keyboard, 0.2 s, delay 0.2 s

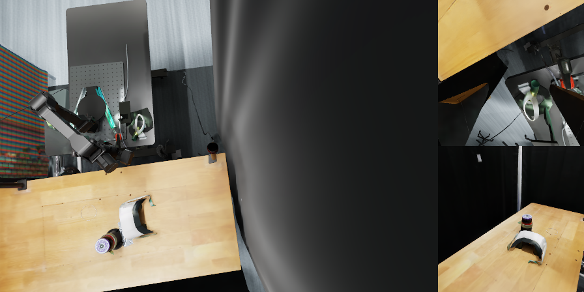R -456 1126 151, 26 96 9, -91 21 35, 86. Camera 1259, 0 99 16, 100 0 0

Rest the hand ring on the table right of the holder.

> a5 f14 w25 i4 e1 j3
